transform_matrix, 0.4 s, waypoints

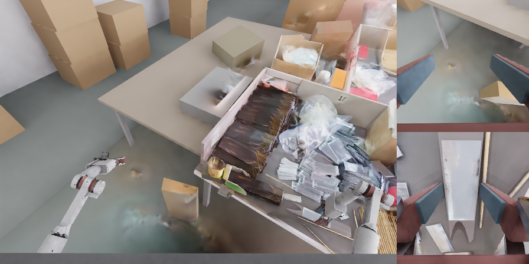R 408 -574 17, 0 0 -100, -89 46 0, 55. L 648 411 159, 75 3 -66, 3 -100 0, 78. Base. Camera 115 -2 955, 66 0 -75, 0 -100 0
right matrix: -0.459 -0.888 -0.001 0.408 -0.888 0.459 -0.002 -0.574 0.002 0.000 -1.000 0.017; gripper: 0.055
left matrix: 0.658 0.033 0.752 0.648 0.018 -0.999 0.028 0.411 0.753 -0.005 -0.658 0.159; gripper: 0.078
base: 0.000 0.000 0.000

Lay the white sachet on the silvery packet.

right matrix: -0.462 -0.887 0.001 0.407 -0.887 0.462 -0.004 -0.575 0.003 -0.003 -1.000 0.056
